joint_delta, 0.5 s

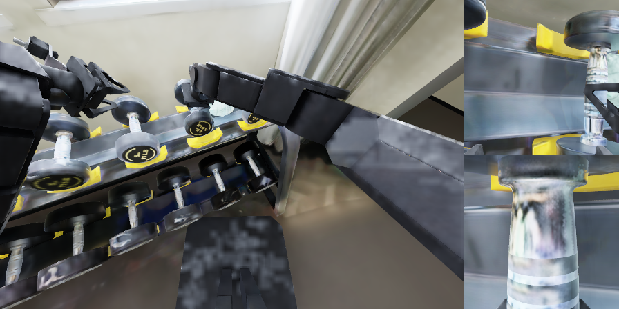R joints -68 -5 76 -65 -87 -41 52, 648 170 85, 27 45 -85, 36 -86 -35, 32. L joints 32 -53 -16 130 71 76 -70, 526 318 218, 69 -19 -70, 32 -78 53, 57. Torso joints 112. Base. Camera 215 25 437, 51 -2 -86, -2 -100 1

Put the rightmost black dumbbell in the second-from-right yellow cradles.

R525507505505506517478468 L500500500500500500500501
